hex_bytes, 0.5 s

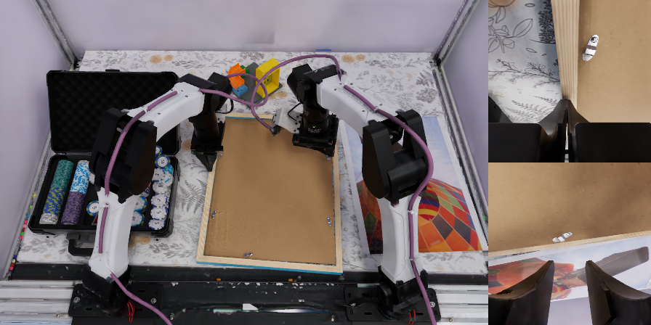R 198 862 556, 11 99 4, 23 -6 97, 34. L -107 896 527, 5 100 -3, 99 -5 -11, 0. Camera 929, -2 86 51, 100 2 0

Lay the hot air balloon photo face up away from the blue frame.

7FA8018057FB7F780998C800800800800800800FFF
